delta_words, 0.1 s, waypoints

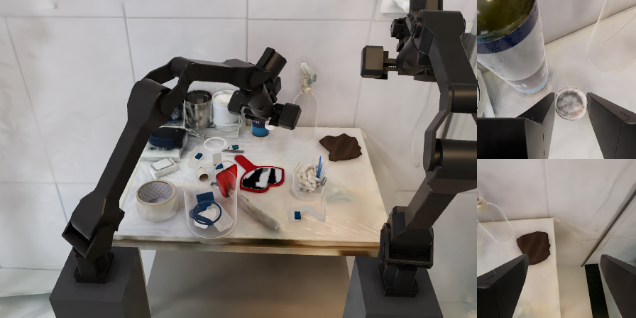R 345 449 913, 9 70 71, 99 0 -12, 61. L 82 662 1074, 28 81 52, 88 0 -47, 24. Camera 741, 0 59 81, 100 0 0

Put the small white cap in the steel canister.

R near 1 tipaway 0 close 1 L left 12 up 20 away 3 tipaway 0 close 5
